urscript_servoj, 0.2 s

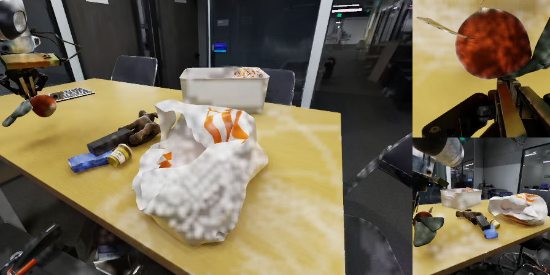R joints 38 26 12 -101 6 140 -36, 452 553 133, 2 27 -96, -99 17 2, 6. Camera 70 -296 333, 81 37 -46, 41 -91 -1
servoj([0.6622, 0.4546, 0.2080, -1.7621, 0.1044, 2.4385, -0.6296])
rq_move(237)

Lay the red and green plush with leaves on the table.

servoj([0.7620, 0.6277, 0.1549, -1.4929, 0.0209, 2.3566, -0.4571])
rq_move(255)
